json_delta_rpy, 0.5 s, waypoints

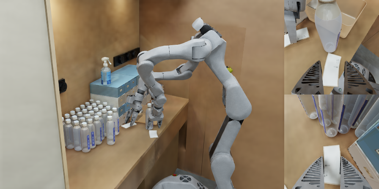R 488 -147 48, 31 35 -88, 74 -67 -1, 52. L 298 -95 53, 16 -44 -88, -94 -34 0, 75. Camera 124 1776 991, 13 -93 -34, -99 -14 0

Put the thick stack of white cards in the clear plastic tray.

{"right": {"position": {"x": -0.6, "y": -14.9, "z": 63.9}, "rotation": {"roll": -0.4, "pitch": -0.1, "yaw": 5.8}, "grip": 0.39}, "left": {"position": {"x": 0.2, "y": 0.2, "z": 0.0}, "grip": 0.64}}
